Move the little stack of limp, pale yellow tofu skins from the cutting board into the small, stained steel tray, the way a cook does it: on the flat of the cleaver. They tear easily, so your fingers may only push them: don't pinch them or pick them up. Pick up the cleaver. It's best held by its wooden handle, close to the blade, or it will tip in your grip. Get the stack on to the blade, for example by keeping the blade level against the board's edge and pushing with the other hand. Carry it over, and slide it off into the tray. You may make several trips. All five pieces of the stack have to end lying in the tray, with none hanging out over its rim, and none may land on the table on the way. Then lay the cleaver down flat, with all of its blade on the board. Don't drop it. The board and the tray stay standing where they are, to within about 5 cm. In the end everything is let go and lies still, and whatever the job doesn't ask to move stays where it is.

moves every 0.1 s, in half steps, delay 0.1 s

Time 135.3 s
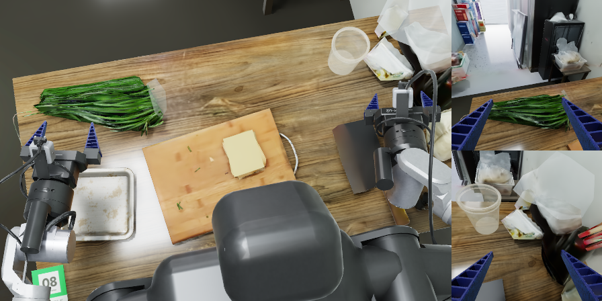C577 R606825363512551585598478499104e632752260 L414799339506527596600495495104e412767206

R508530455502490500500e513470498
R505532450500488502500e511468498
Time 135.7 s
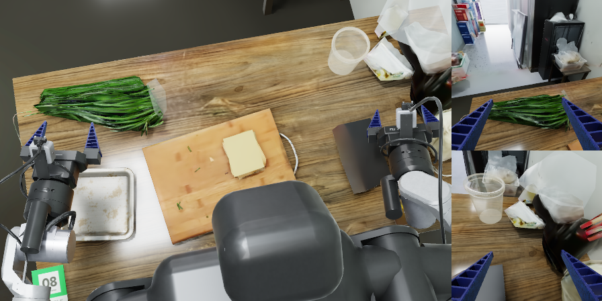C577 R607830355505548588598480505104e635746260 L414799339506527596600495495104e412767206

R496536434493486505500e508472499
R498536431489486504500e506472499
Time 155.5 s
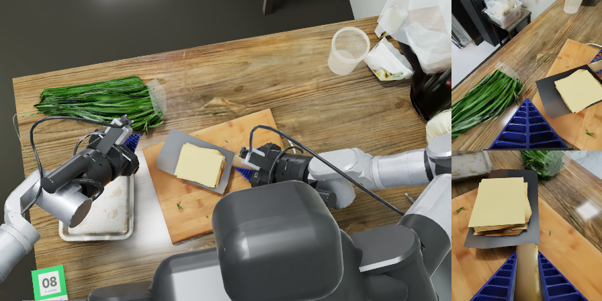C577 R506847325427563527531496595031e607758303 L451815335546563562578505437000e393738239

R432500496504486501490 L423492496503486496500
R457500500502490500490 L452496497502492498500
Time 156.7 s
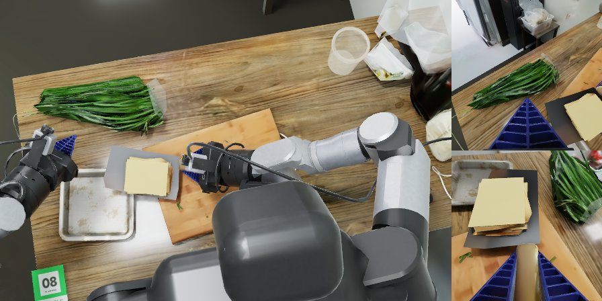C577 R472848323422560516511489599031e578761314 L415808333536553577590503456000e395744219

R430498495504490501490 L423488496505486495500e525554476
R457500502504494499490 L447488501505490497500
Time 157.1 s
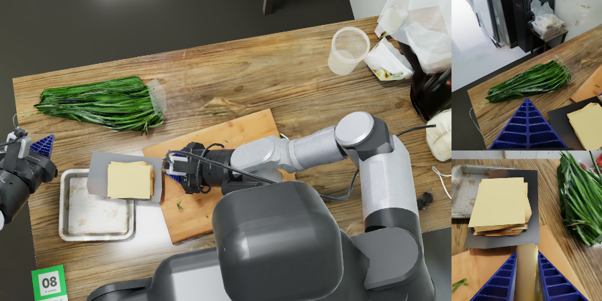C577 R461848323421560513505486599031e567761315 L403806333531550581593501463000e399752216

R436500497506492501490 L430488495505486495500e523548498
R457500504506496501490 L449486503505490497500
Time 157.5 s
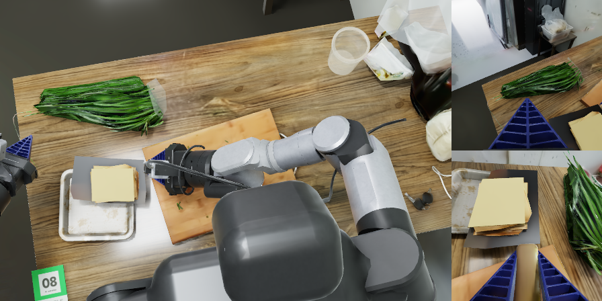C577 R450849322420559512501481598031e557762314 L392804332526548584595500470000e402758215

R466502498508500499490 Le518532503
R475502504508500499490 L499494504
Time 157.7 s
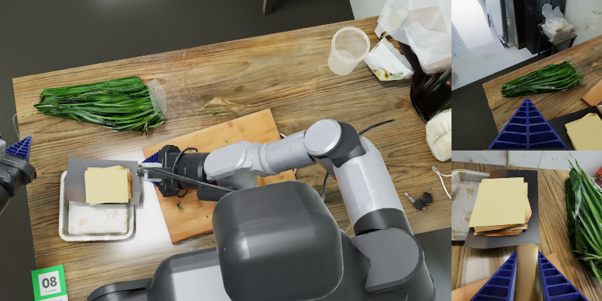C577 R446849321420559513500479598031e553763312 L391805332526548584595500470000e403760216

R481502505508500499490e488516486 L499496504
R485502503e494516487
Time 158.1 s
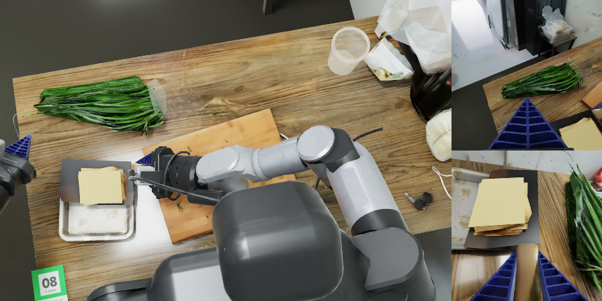C577 R442849321421559516500474597031e550765310 L392804332526548584595500470000e404761216

R487500504504500501490 L499494504
R487500504
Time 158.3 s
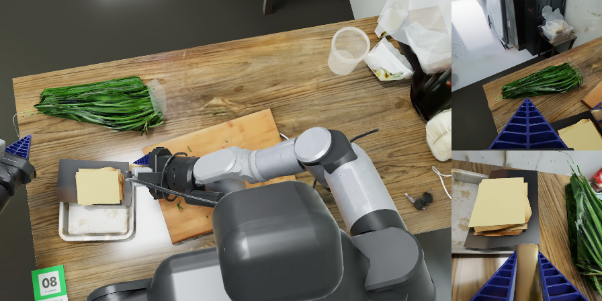C577 R441849321420558516500473596031e549766309 L391804332526547584595500470000e405763216

R489500502
R495500503 Le511518504
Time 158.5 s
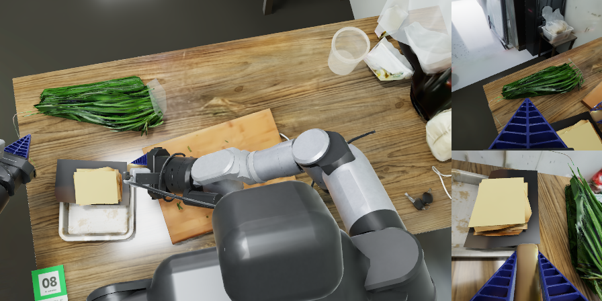C577 R440850321420558517500472596031e548766308 L391804333526547584595500470000e405764217

Le511518504
hold
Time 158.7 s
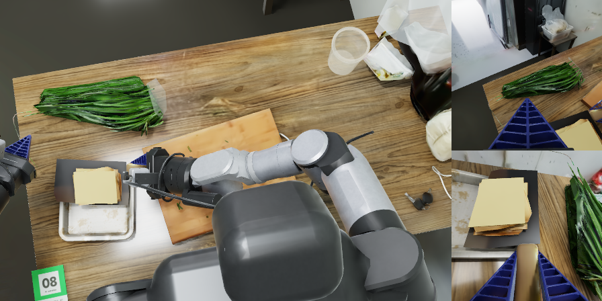C577 R440850321420558517500472596031e548766308 L391804332526547584595500470000e405765217

hold
hold
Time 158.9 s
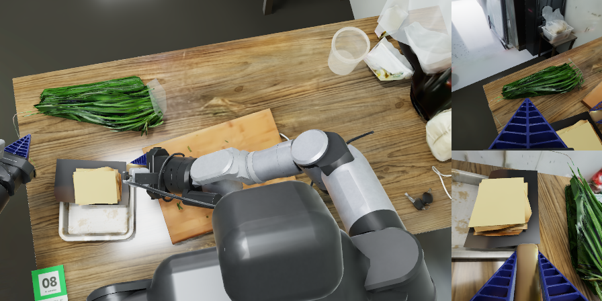C577 R440850321420558517500472596031e548766308 L391804333526547584595500470000e406765217

hold
hold
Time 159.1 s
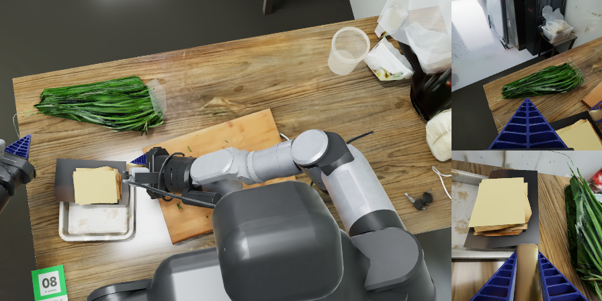C577 R440850321420558517500472596031e548766308 L391804333526547584595500470000e406765217

hold
hold
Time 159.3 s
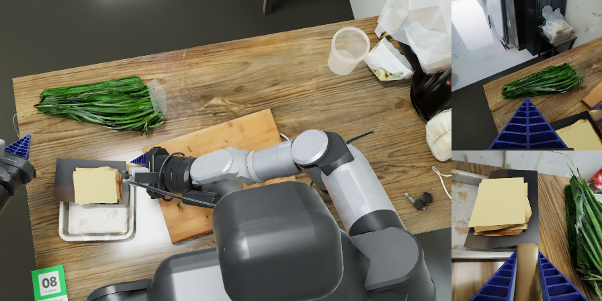C577 R440850321420558517500472596031e548766308 L391804333526547584595500470000e406766217

R496492497510502500490
R492484497520502500490
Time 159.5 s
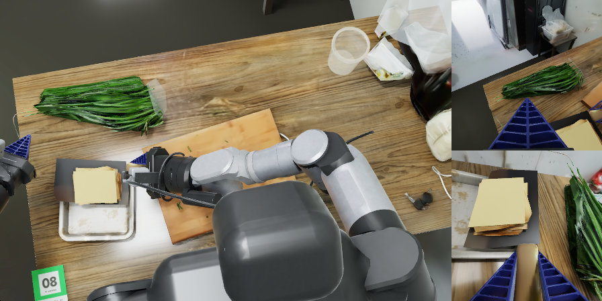C577 R440849322421558518500470595031e548766308 L391804333526547584595500470000e406766217

R492482486522500500490
R498482487522500500490
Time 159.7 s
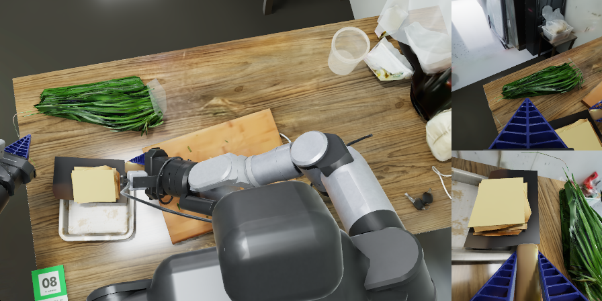C577 R439847322421556524501462593031e548767307 L391804333526547584595500470000e406766217

R502484488520502500490
R501484486520502500490
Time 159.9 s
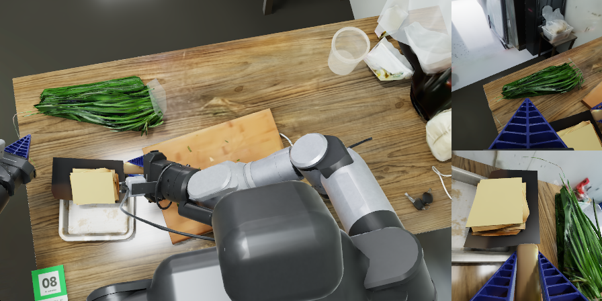C577 R439845321421554529501454589031e548768306 L391804333526547584595500470000e406766217

R499484482522500500490
R501486484522500500490e506526479
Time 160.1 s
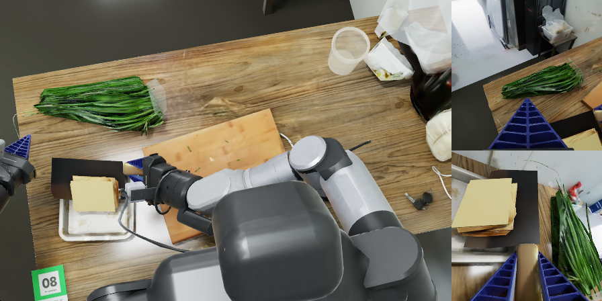C577 R439843320421552534502447585031e547770305 L391804333526547584595500470000e406766217

R502494488510500500490e509520483
R503500494
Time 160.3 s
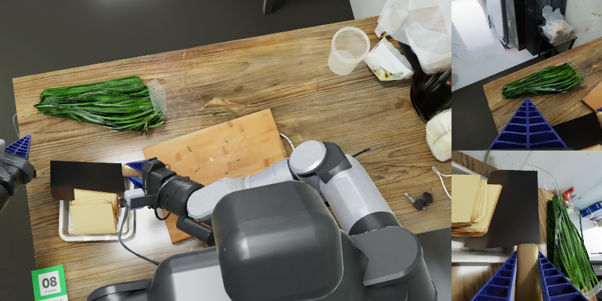C577 R438842319421549537501441581031e548771303 L391804333526547584595500470000e406766217

hold
hold
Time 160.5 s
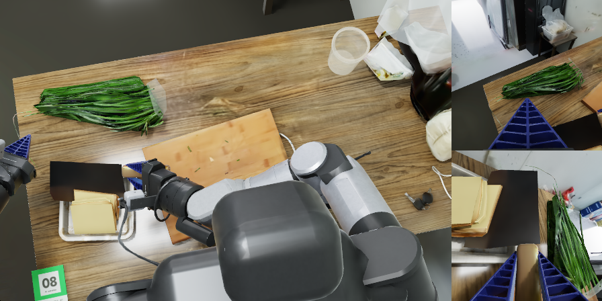C577 R438842319421549537502441581031e548772303 L391804333526547584595500470000e406766217

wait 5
R500498510504500499490
R502496523506500499490
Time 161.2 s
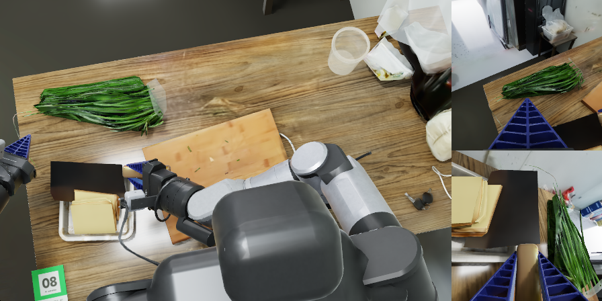C577 R439842319421549537502441581031e548772303 L391804333526547584595500470000e406766217

R502494535508500499490
R503494541510500500490
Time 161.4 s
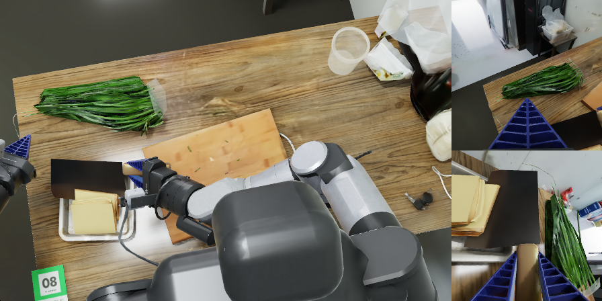C577 R439842321421548538501439580031e548772303 L391804333526547584595500470000e406766217

R502492543510500500490
R503492541508502499490
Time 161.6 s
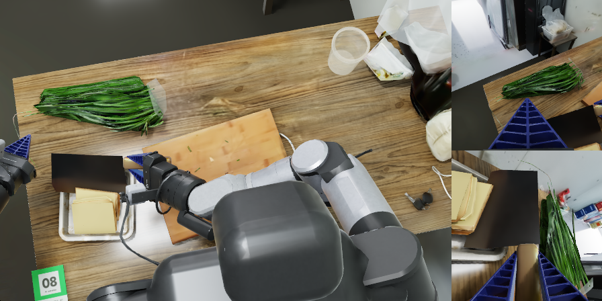C577 R439841325421547540501437577031e548771304 L391804333526547584595500470000e406766217

R501492541510502500490e504502499
R501492541510500500490e504504499
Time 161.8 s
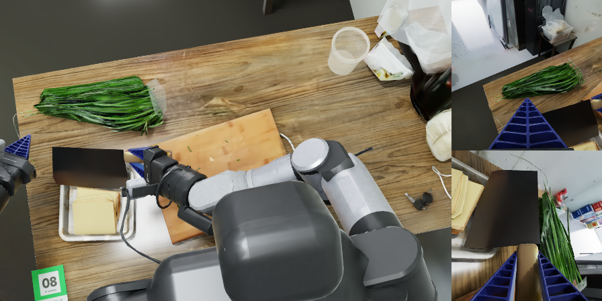C577 R439840329422546542501434575031e549771304 L391804333526547584595500470000e406766217

R527490533498500500490
R546482529488500500490
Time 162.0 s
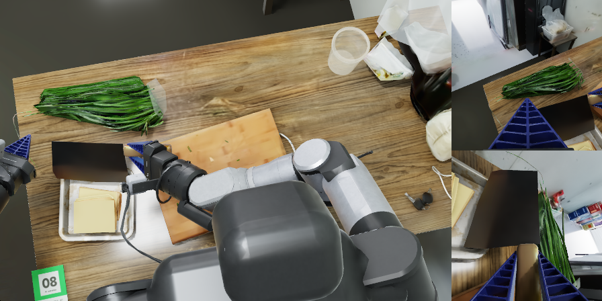C577 R440839332422545542501433574031e550771305 L391804333526547584595500470000e406766217

R558486515482498499490
R561494499480496498490
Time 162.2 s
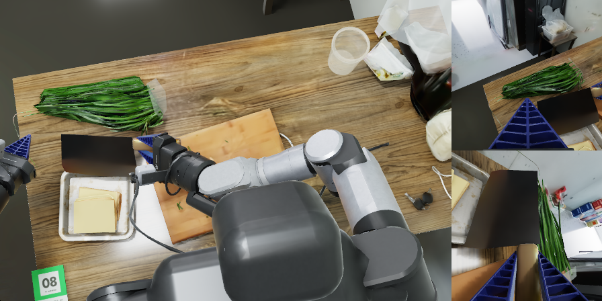C577 R446838335422548540501437577031e556768309 L391804333526547584595500470000e406766217

R567502498478494496490
R539500499486496498490
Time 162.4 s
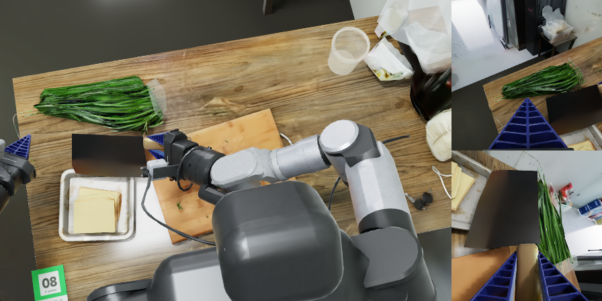C577 R453838335422552535499443582031e562765313 L391804333526547584595500470000e406766217

R539500499488498498490
R556504492480496498490
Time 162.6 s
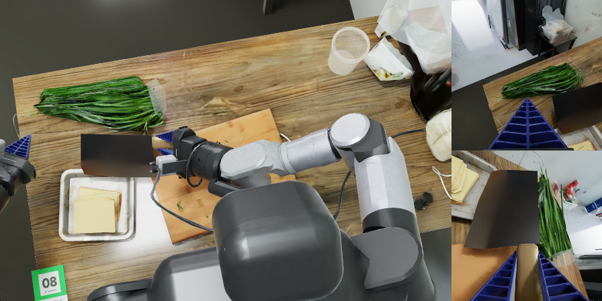C577 R458838335422554532498447585031e567762315 L391804333526547584595500470000e406766217

R573508501478496496490
R541502499488498498490
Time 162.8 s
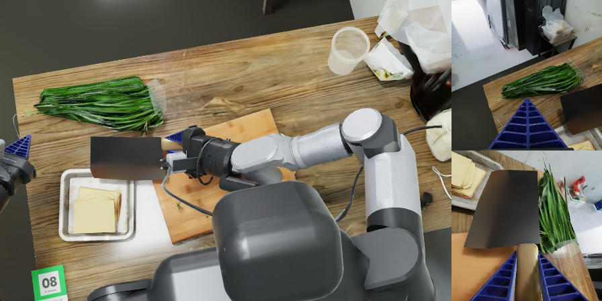C577 R465839335422557526496454589031e572759316 L391804333526547584595500470000e406766217

R541504497488498498490
R558506494480496496490
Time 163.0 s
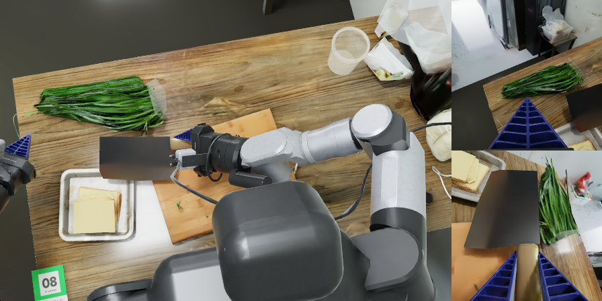C577 R469839334423559523495458590031e576756318 L391804333526547584595500470000e406766217

R575510503479496494490
R539502499488498498490
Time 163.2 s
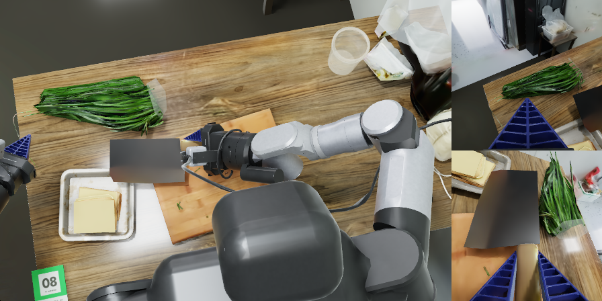C577 R476841334423562517493465593031e580753319 L391804333526547584595500470000e406766217

R541506499488498498490
R558508494480496498490
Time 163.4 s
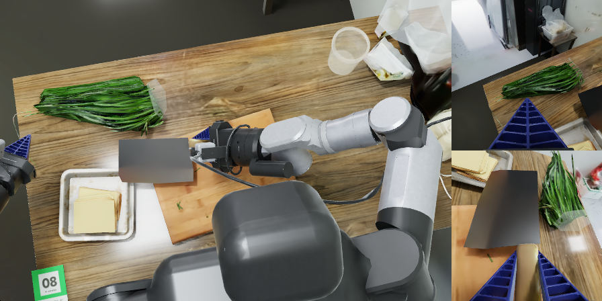C577 R480841334424563514492469595031e583750319 L391804333526547584595500470000e406766217

R575512503479498494490
R544506504489500496490
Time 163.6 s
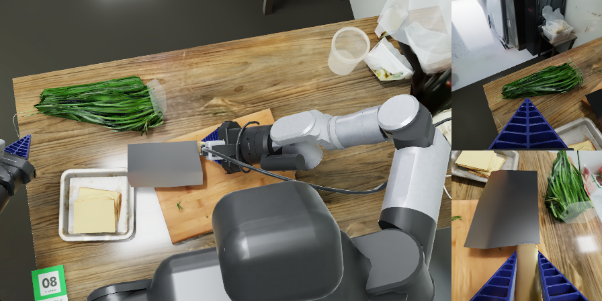C577 R487842333424565508490477597031e586747319 L391804333526547584595500470000e406766217

R542508504488498498490
R557514498482496497490
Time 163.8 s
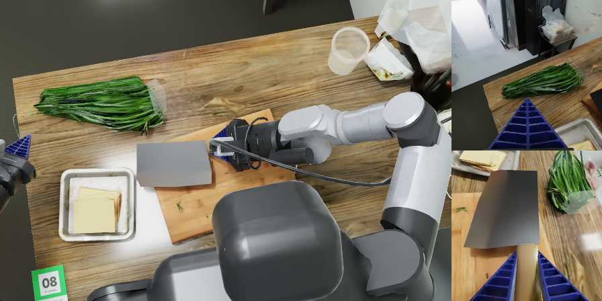C577 R491843333425566504489481598031e588745320 L391804333526547584595500470000e406766217

R568518508483500495490
R546510506488500498490
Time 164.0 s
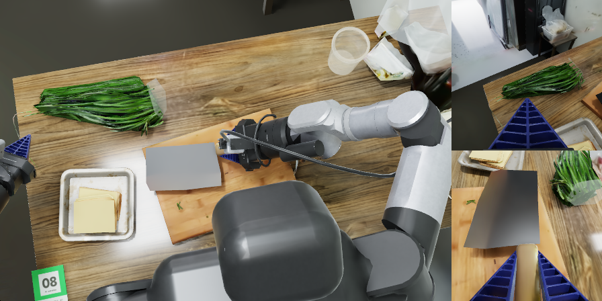C577 R498844332426567499487488598031e590743320 L391804333526547584595500470000e406766217

R528520505492500499490
R518528503494500499490
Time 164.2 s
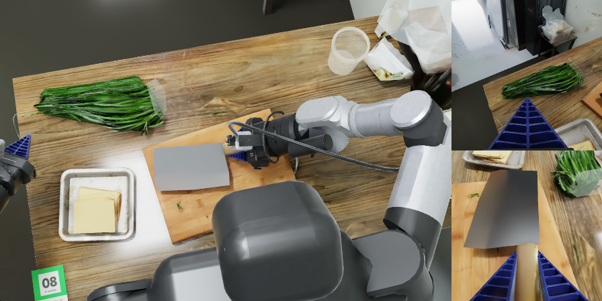C577 R502846333426567496487491599031e591743319 L391804333526547584595500470000e406766217

R514530501
R512524500496500499490
